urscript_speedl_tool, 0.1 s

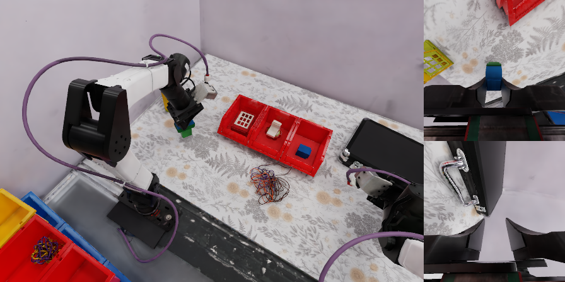R 549 593 247, 60 38 70, 25 -93 29, 51. L -96 603 506, 30 94 15, 45 0 -89, 31. Camera 706, 0 81 58, 100 0 0

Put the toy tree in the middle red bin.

speedl(in_tool([0.000, 0.000, 0.000, 0.00, 0.00, 0.00]), a=5) # right
rq_move(115) # right
speedl(in_tool([0.193, 0.134, -0.041, 0.06, 0.03, -0.18]), a=5) # left
rq_move(255) # left
